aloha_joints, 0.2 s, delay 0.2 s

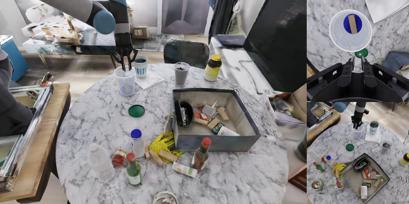R joints -163 -72 108 -121 -112 290, 493 195 195, 2 -38 -93, 100 -3 4, 18. Camera 516 -519 623, 11 72 -69, 99 -15 0
[-2.847, -1.256, 1.881, -2.105, -1.947, 5.061, 0.21]

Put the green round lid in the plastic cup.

[-3.219, -1.097, 2.007, -2.462, -1.653, 5.423, 0.22]
